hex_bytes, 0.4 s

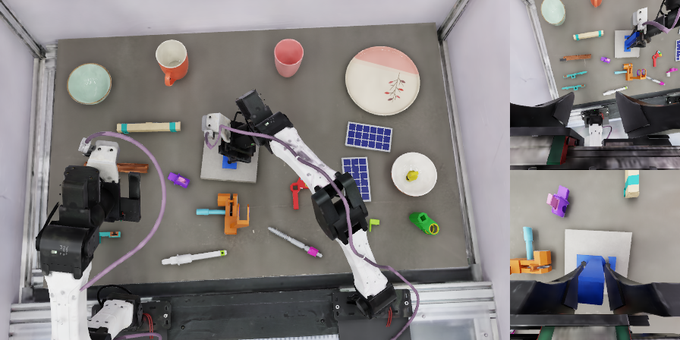R -68 1389 426, -67 74 -3, 3 7 100, 43. L -291 1092 239, 7 78 63, 99 -1 -10, 86. Camera 1441, 0 97 26, 100 0 0

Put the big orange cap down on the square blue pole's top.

7E67E374481D7EF8227E7800800800800800800000
